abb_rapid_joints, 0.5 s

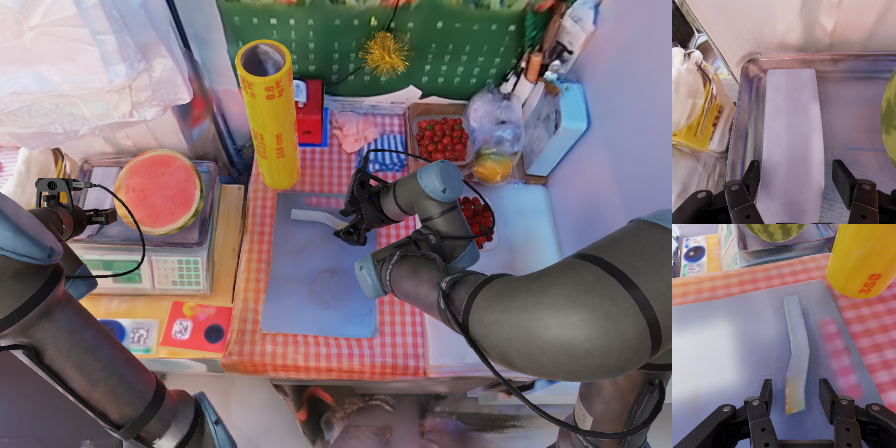R joints -63 -119 -118 -10 115 -44, 548 -47 193, 14 55 -82, 97 -25 0, 50. L joints -48 -127 -121 5 69 37, 602 535 132, 57 0 -82, 0 -100 0, 72. Camera 93 -6 1147, 43 -3 -90, 0 -100 3
T_ROB_R: MoveAbsJ [-63.1,-118.8,-118.3,-10.3,115.0,-44.0], vmax, fine, tool0;
T_ROB_R: g_MoveTo 50.2;
T_ROB_L: MoveAbsJ [-48.3,-127.0,-121.4,5.1,69.3,36.5], vmax, fine, tool0;
T_ROB_L: g_MoveTo 72.0;

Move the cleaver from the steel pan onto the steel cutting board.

T_ROB_R: MoveAbsJ [-62.9,-119.5,-118.2,-9.7,114.9,-43.8], vmax, fine, tool0;
T_ROB_R: g_MoveTo 10.2;
T_ROB_L: MoveAbsJ [-48.5,-127.6,-121.2,5.7,69.3,36.4], vmax, fine, tool0;
T_ROB_L: g_MoveTo 32.2;
